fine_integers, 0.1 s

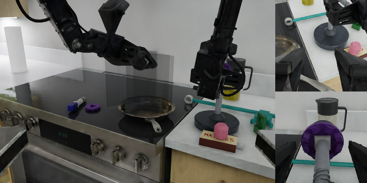R 470 -261 197, 90 -44 0, -44 -90 -1, 75. L 347 -21 255, 57 -76 -31, -80 -60 0, 41. Camera -290 7 397, 94 0 -33, 0 -100 0
47017,-26146,19739,19707,-4591,19733,7473,34672,-2143,25542,19633,-9752,14186,4063

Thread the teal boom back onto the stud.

46737,-25973,19777,19712,-4570,19750,7590,34670,-2112,25539,19628,-9749,14194,4028
